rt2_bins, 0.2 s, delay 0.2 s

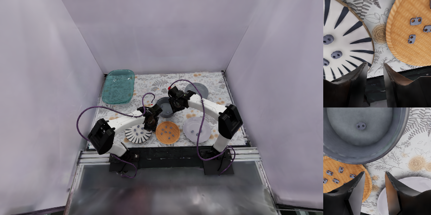R 291 -53 114, 39 18 -90, 36 -93 -3, 32. L 163 120 64, 16 -8 -98, -27 -96 4, 26. Camera -179 38 941, 51 1 -86, -2 -100 -2

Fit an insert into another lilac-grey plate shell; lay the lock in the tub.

0 115 115 123 131 122 127 164 131 116 126 128 128 128 182
